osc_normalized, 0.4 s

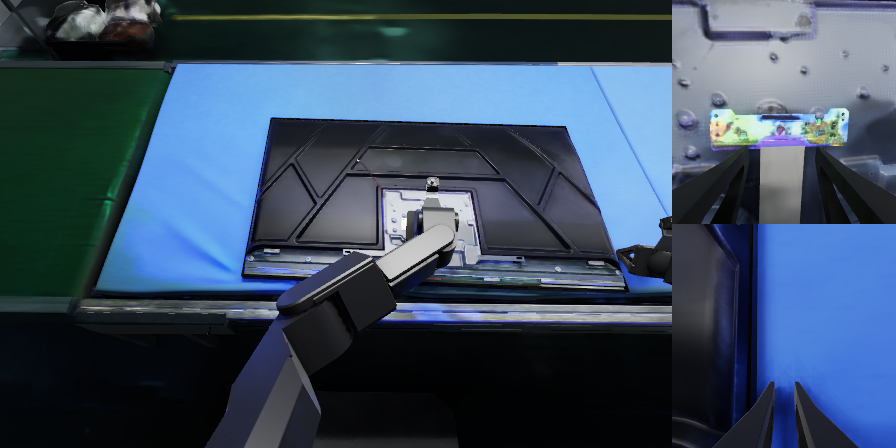R 481 -604 44, 61 4 -79, -7 -99 -10, 15. L 519 -112 87, 38 -13 -92, -10 -99 10, 53. Camera 141 98 806, 48 1 -88, 1 -100 0

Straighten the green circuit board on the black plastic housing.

[0.000, 0.000, 0.000, 0.000, 0.000, 0.000, 0.70, 0.005, 0.012, 0.071, 0.000, 0.000, 0.000, -0.09]
